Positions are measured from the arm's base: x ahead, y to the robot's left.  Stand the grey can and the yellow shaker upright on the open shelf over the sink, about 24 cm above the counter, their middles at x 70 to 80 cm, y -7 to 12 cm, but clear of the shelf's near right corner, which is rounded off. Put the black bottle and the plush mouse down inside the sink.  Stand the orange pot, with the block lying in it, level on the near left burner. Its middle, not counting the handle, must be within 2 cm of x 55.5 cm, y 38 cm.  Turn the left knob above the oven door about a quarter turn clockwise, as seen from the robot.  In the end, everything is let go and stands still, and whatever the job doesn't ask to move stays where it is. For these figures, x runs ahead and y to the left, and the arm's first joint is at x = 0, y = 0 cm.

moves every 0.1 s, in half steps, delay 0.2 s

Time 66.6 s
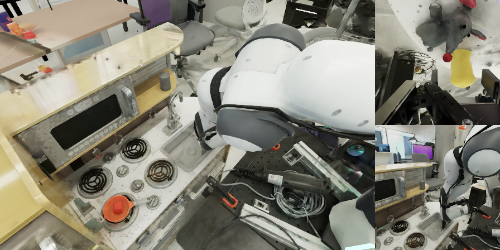C549 R547682430519575563405499530060e533557320

R498520514
R500520515
R498518512
R498514508
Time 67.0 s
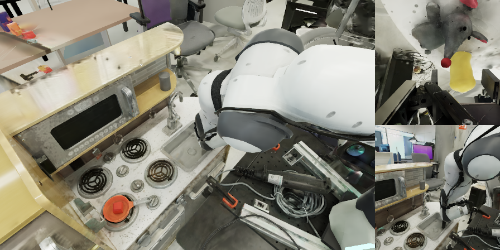C549 R547684432519575564405499530060e533559321

R496510505
R495508503
R496506501
R497504501
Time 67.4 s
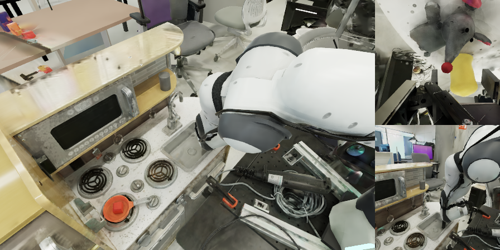C549 R547685433519575564404499530060e534561322

hold
hold
hold
hold
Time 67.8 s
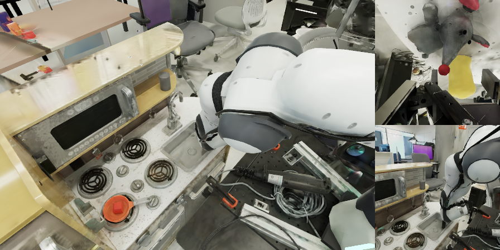C549 R547685433519575563404500529060e534561322

hold
hold
R499500497500500500460
R499500497500500500460
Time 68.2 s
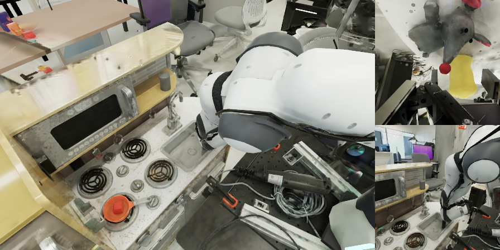C549 R547686433519576563404500529060e534561322

R499498497500500500460
R499498497500500500460
R499498497500500500463
R499500497500500500468
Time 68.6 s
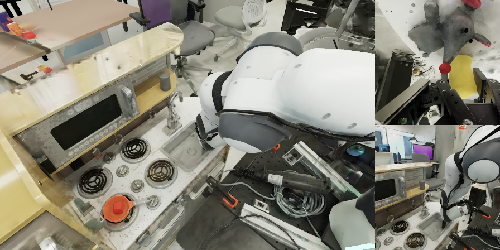C549 R547685433519576563404500529032e534561322

R494464486500500500468
R490428474500500500468
R467398458500490500490
R449376444500480500490
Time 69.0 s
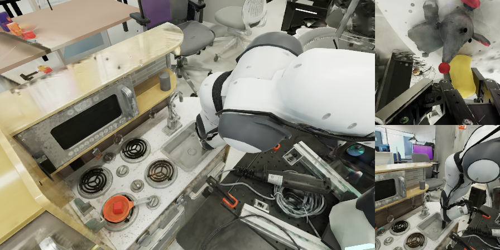C549 R547684433519575563404500529032e534558321

R429370427498468499490
R418372417495460496490
R413374411495454496490
R413376411495452496490
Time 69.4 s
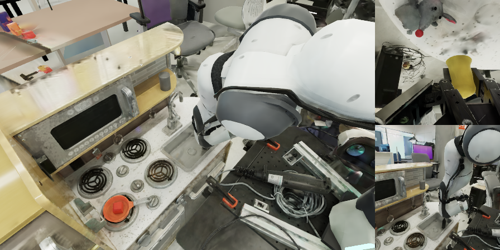C549 R536669428510574566402498517032e533544319

R413376411497452497490
R414378414497452497490
R416376416497450497490
R416376416497450497490
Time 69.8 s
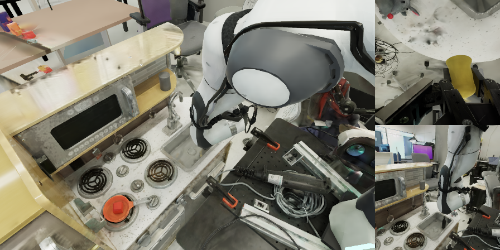C549 R520654418495575566400499494032e536526316

R416376416499450496490e555376459
R416376416501450496490e558382456
R412384413501450496490
R411394412501450496490
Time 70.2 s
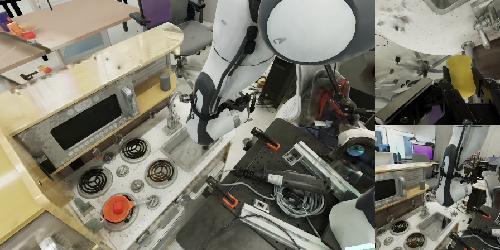C549 R504639408480575563404498471032e542511313

R421414420501456496490
R429432427499460496490
R434444430499464496490
R458460449499474496490
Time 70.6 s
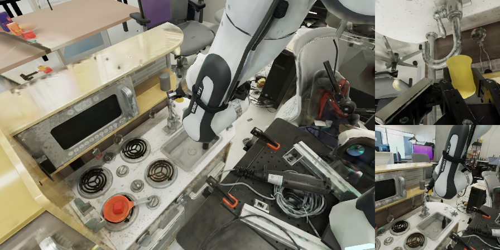C549 R489626398466575557413498451032e547501308

R453464457499472496490
R445464463500468494490
R448466471501470496490
R445474501501476496490
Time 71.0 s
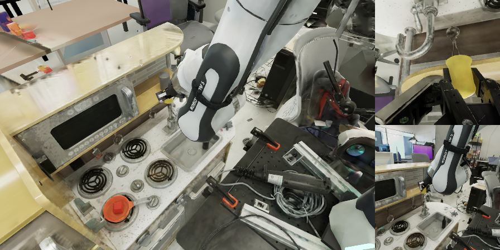C549 R480622391459575552420499439032e550497308

R448484525503482499490
R458492533503486499490
R462500538503490499490
R465510537503494497490
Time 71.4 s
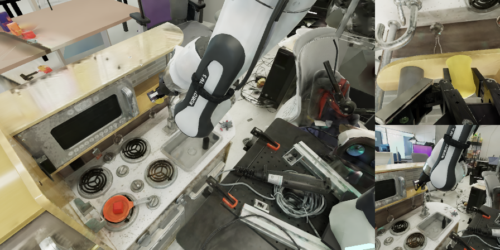C549 R473619390455576547426498433032e552497310

R466514533503494497490
R466516529503494497490
R471514524503494499490
R476514522
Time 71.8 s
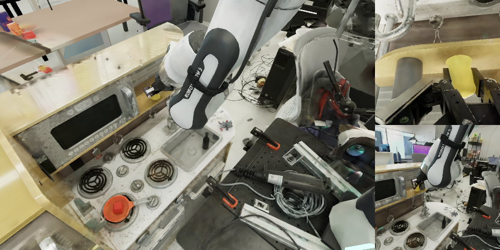C549 R469620395455576547427499432032e551498313

R481516519
R484518518
R482518515
R483516513
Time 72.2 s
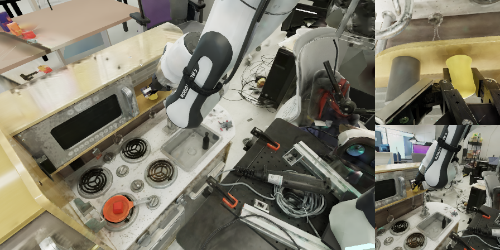C549 R467622397455576547427499432032e550501314

R486510510
R489506509
R491502508
R491502508
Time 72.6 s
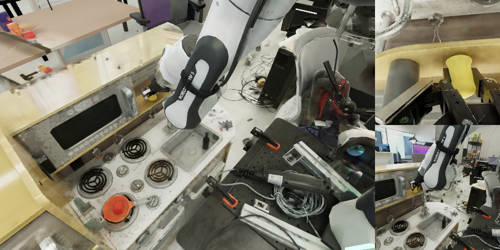C549 R466624397455576547427499431032e549503315

R492502506
R494502506
R496502505
hold
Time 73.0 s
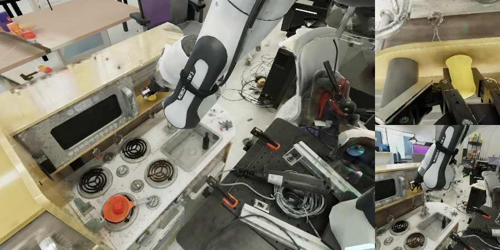C549 R466624398454576547428499431032e549503316

hold
hold
hold
hold
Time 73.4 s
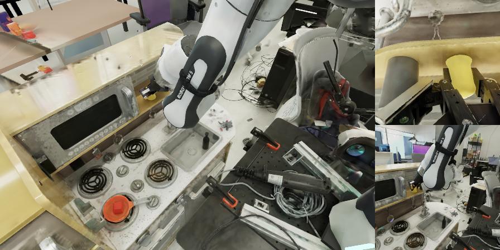C549 R465624399454576547428500430032e549504317

hold
R501498498500502500519
R501498498500502500519
R501498498500502500519
R501498498500502500512
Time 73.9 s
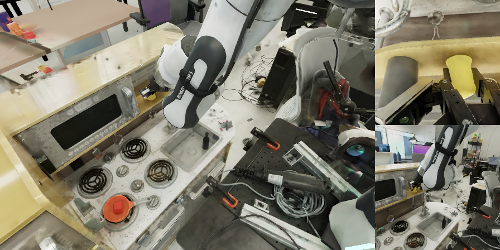C549 R465624398454576547429500430039e549504317

R520492477501500498500
R541486457
R551482447499498497500
R573482442496490492500
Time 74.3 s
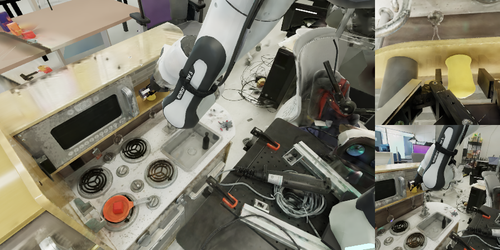C549 R466624397455576546429500430051e549503316

R592482443494484486500
R581482457495484488500
R585496477494482486500
R588514493493478483500
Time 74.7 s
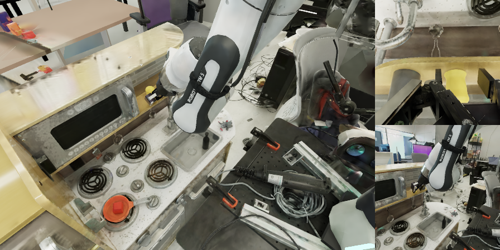C549 R474624391456579543433503426051e553499316

R591528504492476480500
R596536514492476480500
R595538518492476480500
R591538517492474480500
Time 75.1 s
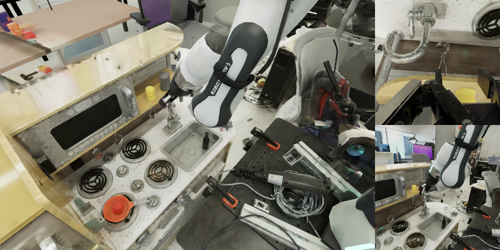C549 R485629393459584536441506419051e561496322

R563524508492480487500
R558526508494480487500
R560534509492480487500
R567544513493476483500
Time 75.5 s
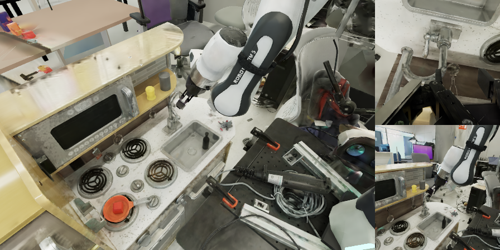C549 R498634396463588529450508414051e571496332

R550534514494482487500
R550538520495482488500
R552542521494480487500
R560548523492476485500
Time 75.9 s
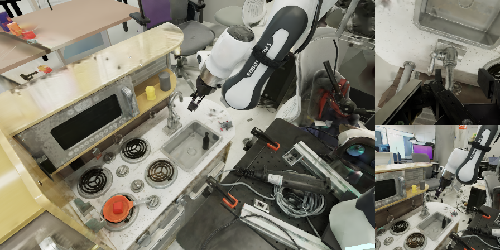C549 R508640399469592523459509409051e580498338

R544538520495482490500
R549538524495482490500
R551544523494480487500
R560550523492476485500
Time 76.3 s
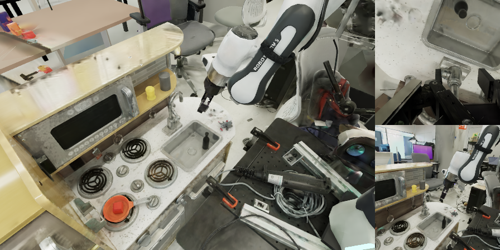C549 R517645402474595517468509405051e586500344

R542538520495482490500
R545540523495482490500
R551544523494480487500
R561548526492476485500
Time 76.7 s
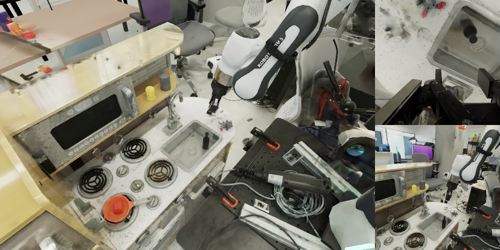C549 R527652406481598511479507402051e592504349

R544536520495482490500
R547540524495482490500
R551544523494480487500
R555546524494478487500
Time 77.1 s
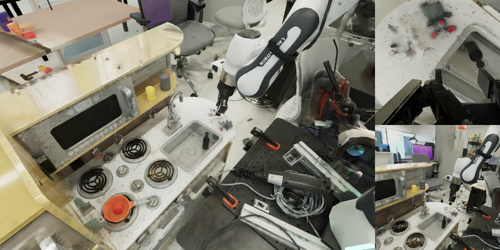C549 R535657409487599507488506401051e595508351

R543538522495482490500
R539536521496484492500
R534532519496486492500
R531530516496486492500
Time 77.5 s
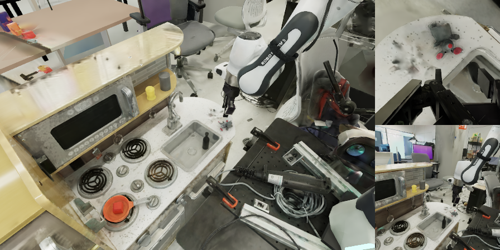C549 R544663411493600503497503400051e598511354

R529526516498488493500
R525524514498490493500
R521520513500492494500
R518518510499492496500
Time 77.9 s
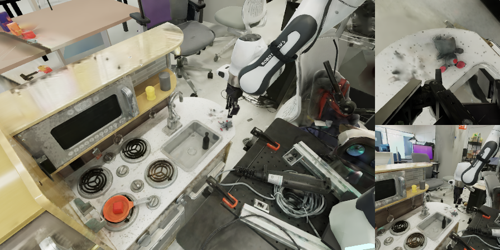C549 R548666413496600501503501400051e599514356

R516516509499492496500
R516516509499494496500
R516516509499494496500
R512514508
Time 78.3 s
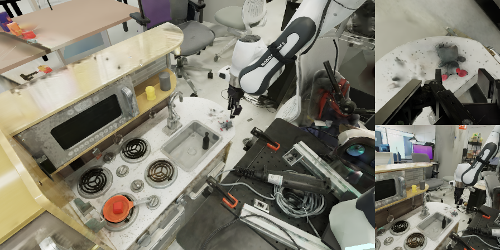C549 R551668415499600500506500400051e599516357

R507510504
R503508503
R501506503
R501506503
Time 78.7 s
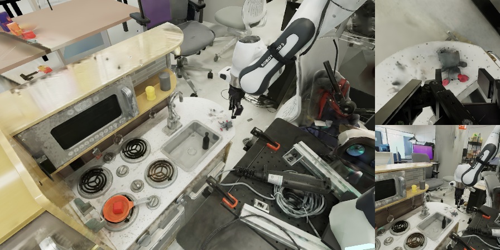C549 R552669415500600499507499400051e600516357

R501504503
R502504501
hold
hold
